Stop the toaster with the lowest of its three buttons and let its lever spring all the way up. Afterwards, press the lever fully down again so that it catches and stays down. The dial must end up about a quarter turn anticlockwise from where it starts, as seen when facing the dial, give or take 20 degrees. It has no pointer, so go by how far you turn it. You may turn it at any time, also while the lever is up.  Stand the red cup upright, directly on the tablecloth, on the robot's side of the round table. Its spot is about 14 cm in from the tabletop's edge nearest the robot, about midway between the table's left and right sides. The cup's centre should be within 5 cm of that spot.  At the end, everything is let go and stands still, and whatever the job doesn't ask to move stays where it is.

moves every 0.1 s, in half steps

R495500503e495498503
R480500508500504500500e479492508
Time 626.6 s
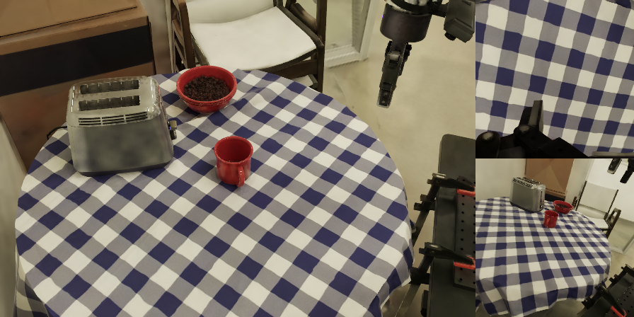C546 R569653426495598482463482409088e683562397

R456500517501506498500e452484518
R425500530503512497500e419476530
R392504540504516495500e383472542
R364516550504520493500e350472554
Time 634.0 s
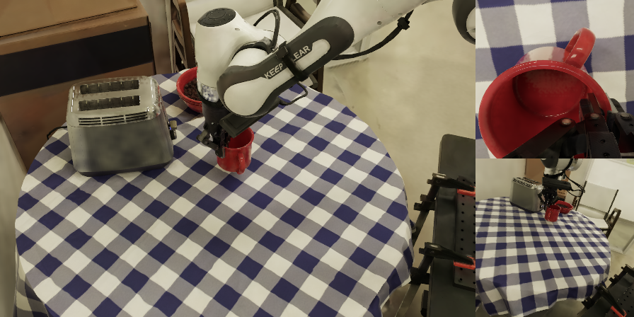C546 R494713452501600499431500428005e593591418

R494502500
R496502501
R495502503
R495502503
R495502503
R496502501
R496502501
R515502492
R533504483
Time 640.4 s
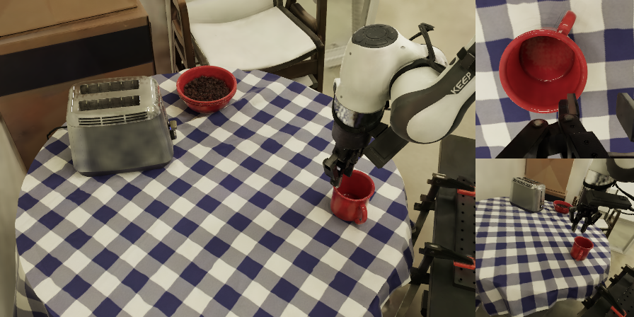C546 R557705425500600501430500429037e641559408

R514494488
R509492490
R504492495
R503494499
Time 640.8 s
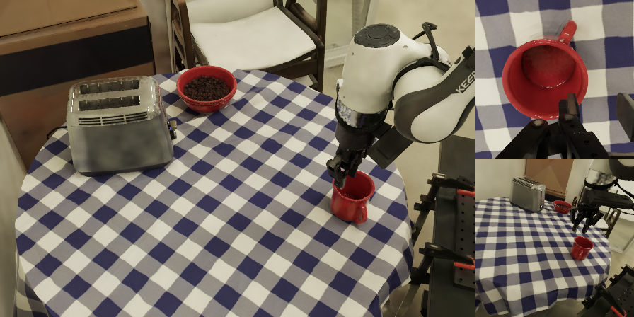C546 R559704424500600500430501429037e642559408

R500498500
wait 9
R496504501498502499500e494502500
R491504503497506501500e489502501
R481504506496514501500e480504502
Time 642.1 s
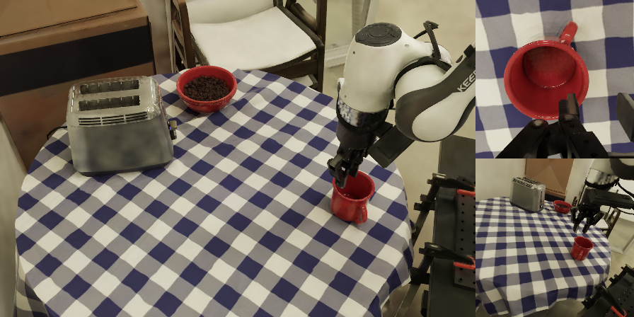C546 R559704424500600500429500429037e643559408

R469504511493524502500e470506503
R453506516489534503500e459510503
R441508521486544504500e446514505
R431512526484552503500e434518508
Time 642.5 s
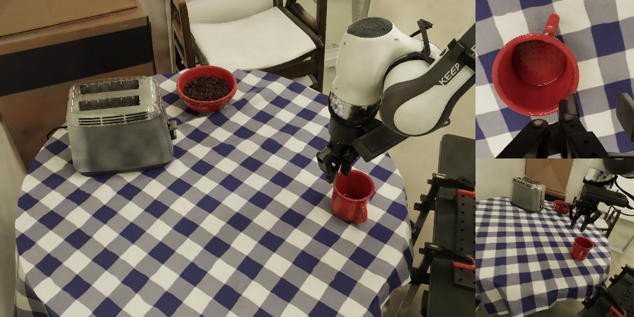C546 R554704426498600495418496442037e639560409

R421516529480560504500e427522512
R414520533478566503500e419526516
R404524536473572504500e415532523
R396528535469578505500e410538530
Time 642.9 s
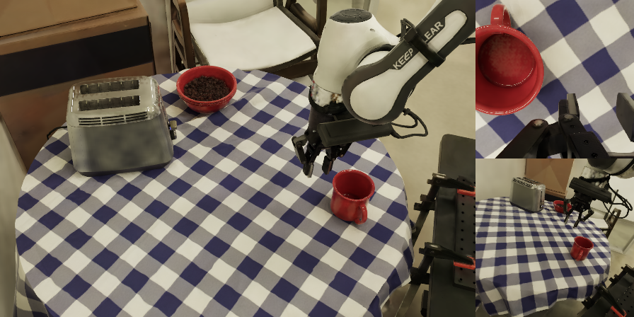C546 R543705430492599486404488474037e630563411

R389532535465582505500e408544535
R383534537463584505500e407550541
R377536540458588505500e409556548
R372538544454590506500e410562555
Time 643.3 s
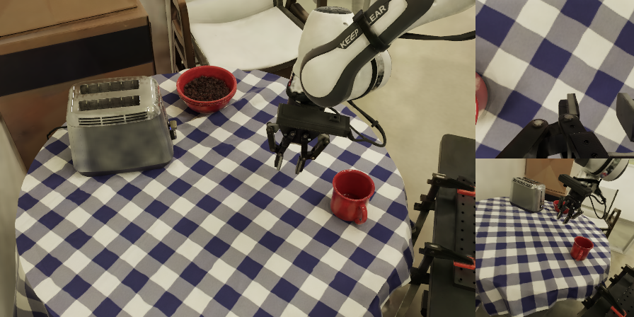C546 R528709436480595475403484519037e619569415

R369540547451592509500e414568562
R368540556446592510500e421574569
R368540562444594511500e425578574
R368538568441594512500e433582577
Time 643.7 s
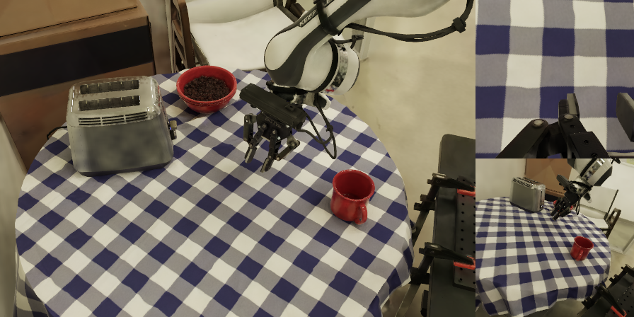C546 R511713443461586466424491564037e608577423

R370536575439592514500e440586579
R376534583438592515500e448588582
R382532592438590515500e456590582
R390530597437588517500e464590583
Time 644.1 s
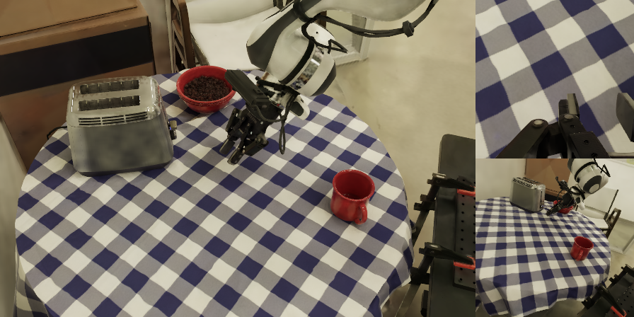C546 R495717454440572466461510591037e601588432

R401528602437584517500e472590579
R411526605439580518500e479588577
R422524609441576519500e485586573
R433522608445570520500e491582566
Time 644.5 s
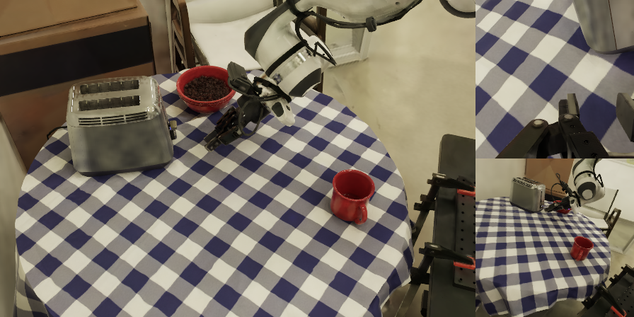C546 R483720467423558474496536593037e598598441

R442520605448564519500e495576561
R453518598453558516500e498570556
R462516589459552516500e501562549
R471514577466544514500e503552541
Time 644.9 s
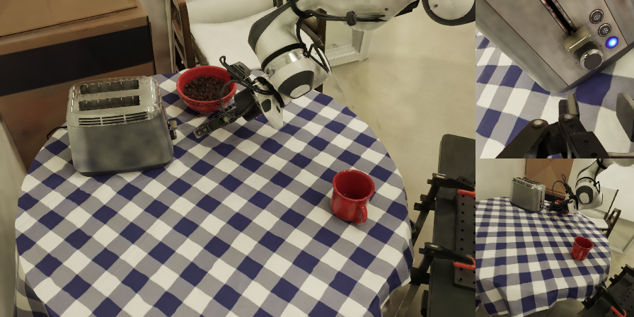C546 R478722479414548484514553583037e597606447

R479512563471534512500e504544533
R486510548479526508500e504532527
R491506533485518506500e504522520
R494504523491512503500
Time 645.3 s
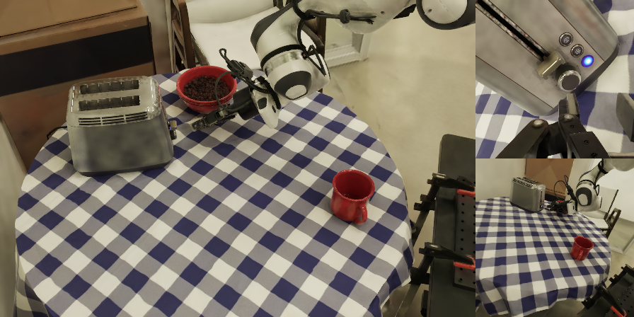C546 R475723485411543490522562575037e597610450

R497504516493510502500
R499506515495508503500
R501506515495508503500
R503508516496508501500
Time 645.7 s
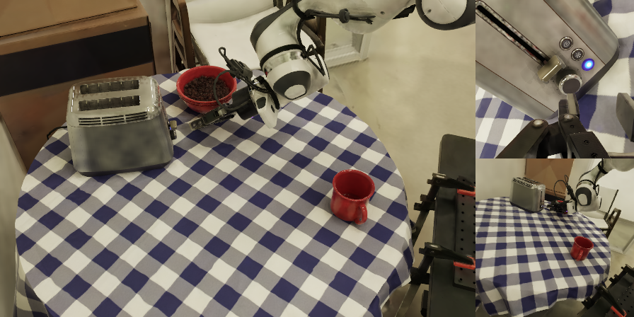C546 R475723485410543490522563574037e597610450

R504508514496508501500
R503506511
R502504507
hold
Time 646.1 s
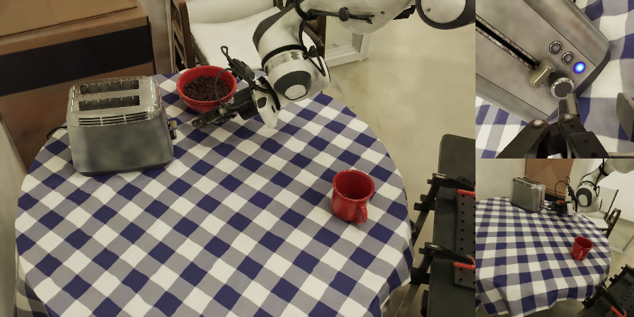C546 R475723487409542492524565572037e598612452

hold
hold
hold
hold
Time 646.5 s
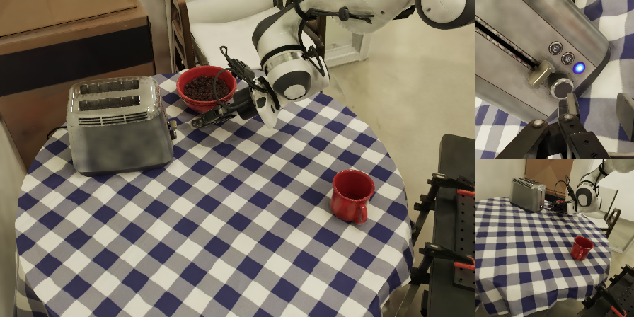C546 R475724487410542492524565572037e598612452

hold
hold
hold
R490506499500500500463
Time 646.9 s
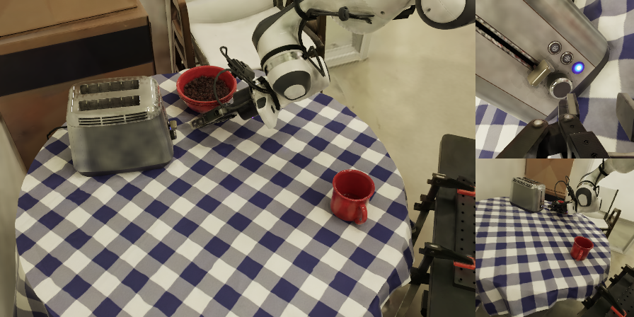C546 R475724487410542492524565572036e598612452

R481512500500500500463
R470518501500500500466
R463526503500500500476
R463526503500500500485
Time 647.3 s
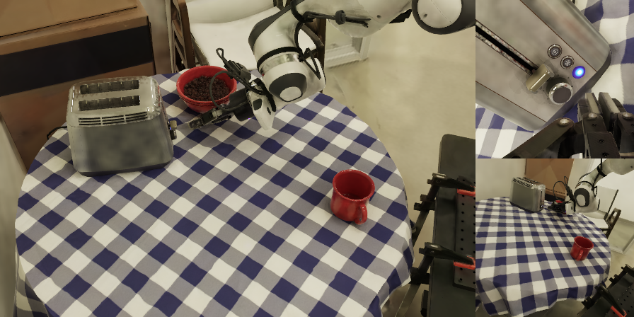C546 R472725487409542493524564573004e597614451

R463524503498500499493
R466520501
R468514500
R471512499
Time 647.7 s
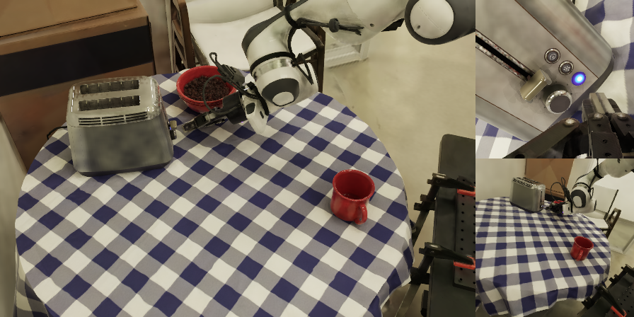C546 R468727487409541494524564573000e594619451

R472510497
R473508498
R474510496
R478510497
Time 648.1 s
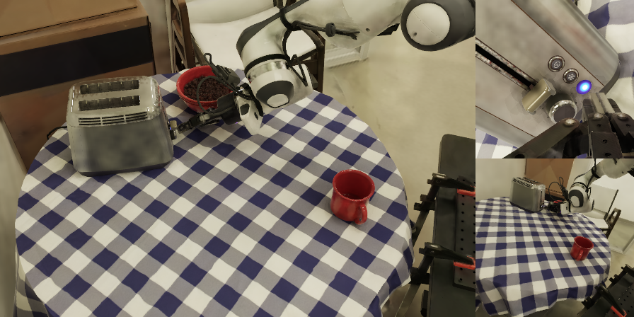C546 R465727487409541494524564573000e593621450

R480510498
R480510498
R482510496
R484510497
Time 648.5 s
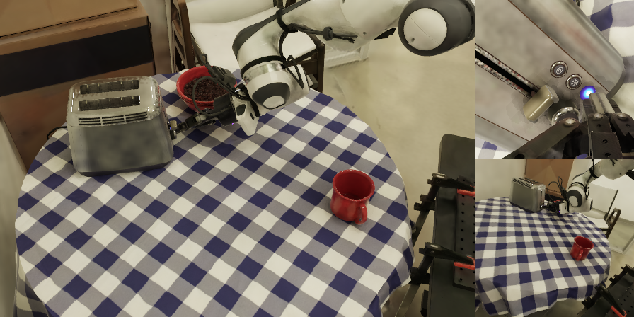C546 R462727487409541494524564573000e592623449

R489510496
R490508497
R493508496
R493506496
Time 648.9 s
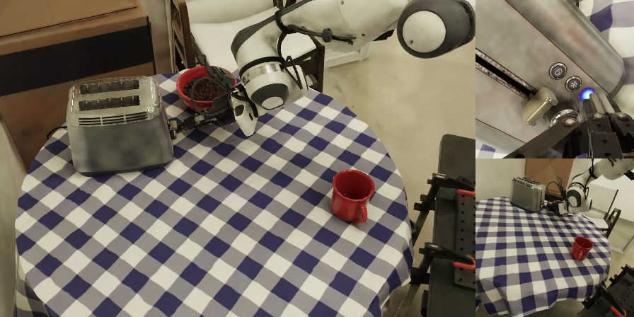C546 R462728487409541494524564573000e592624449

R493506496
R493506496
R493506496
R495506496
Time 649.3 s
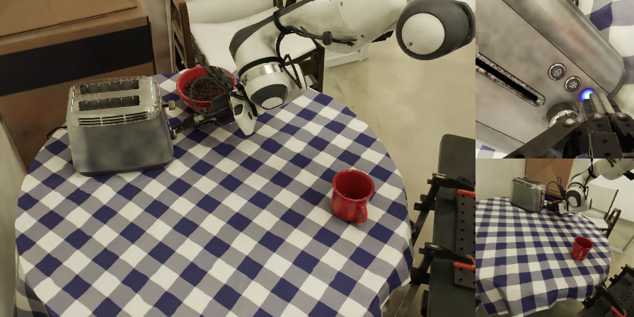C546 R462728487410542493524564573000e591624449

R495504496
R496502494
R496500494
R497500495
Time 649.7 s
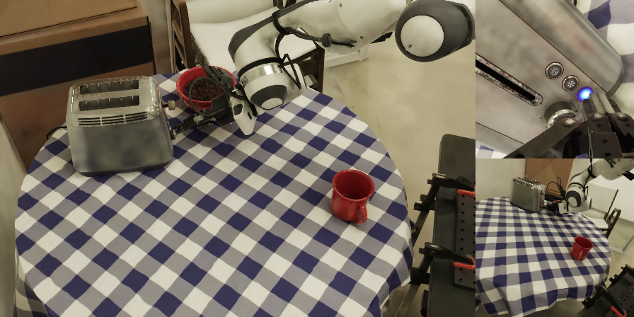C546 R462729487410543493525564572000e591625448

R497498495
R497498495
R497498495
R497498495
R497498495
R497498495
R511496497
R527492500
R542490501
R556486504
R560478503503498505500
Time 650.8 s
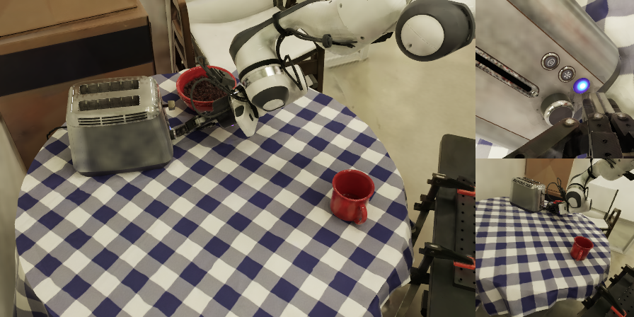C546 R463730487410543492525565572000e591624449

R561468501504496512500
R549460491506494521540
R540458480508492526540
R531460475508490528540
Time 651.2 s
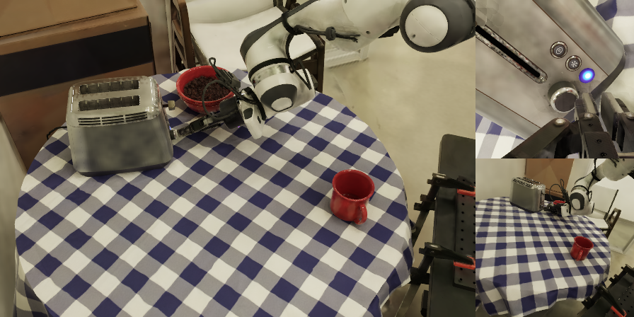C546 R466728485407536490517565574016e593622451

R525462475508492526540
R518466483508496520540
R513470492506498515537
R509474499505500510528
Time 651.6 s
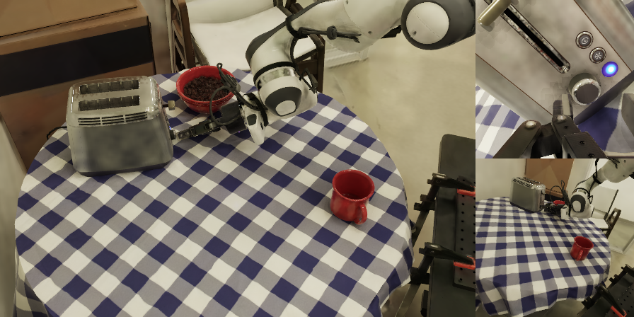C546 R465727481406530486509564576050e594622452

R506478502504502508520
R504482506504502508511
R500484506504504508500
R497486510504504506500
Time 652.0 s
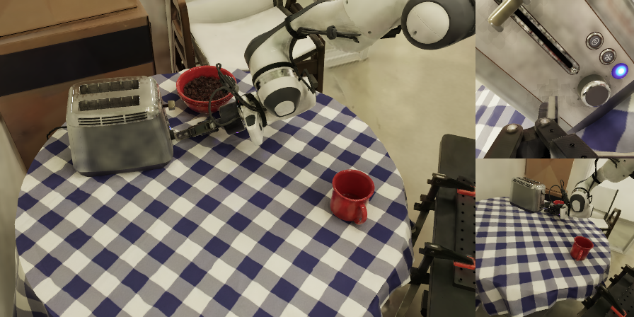C546 R464726479405529486508565576066e594622452

R495488509504504506500
R494492511503504505500
R492494510503504503500
R498496514503504503500
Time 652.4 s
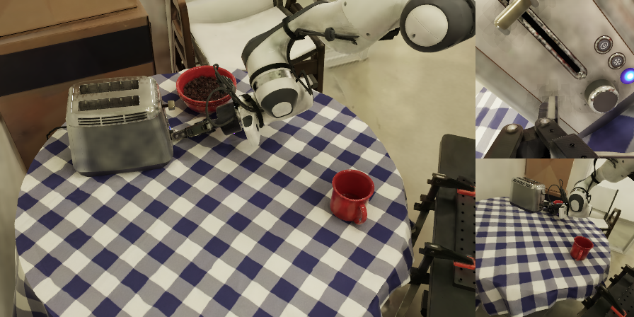C546 R462725478405528485507564576066e593623451

R501494515503506503500
R502494513503504503500
R502494513503504503500
R502494513503504503500
R502494513503504503500
R502494513503504503500
